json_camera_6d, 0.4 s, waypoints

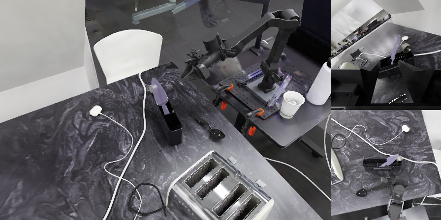R 76 -136 1158, -81 59 -3, -25 -31 92, 43. Camera 981, 1 -67 -74
{"arm": {"position": [0.076, -0.136, 1.158], "rotation": [-0.532, -0.748, -0.398, -0.254, -0.307, 0.917], "gripper": 0.043}}

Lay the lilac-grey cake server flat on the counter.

{"arm": {"position": [0.045, -0.131, 1.188], "rotation": [-0.498, -0.826, -0.264, -0.192, -0.192, 0.962], "gripper": 0.043}}
